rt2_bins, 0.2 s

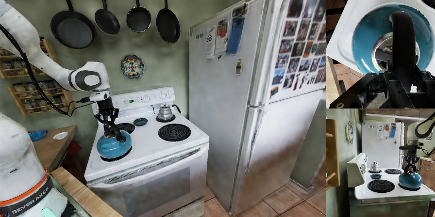R 370 67 176, -3 0 -100, 99 -15 -3, 29. Camera 9 -543 502, 78 51 -37, 52 -85 -8

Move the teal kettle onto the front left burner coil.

0 129 128 127 128 128 127 255
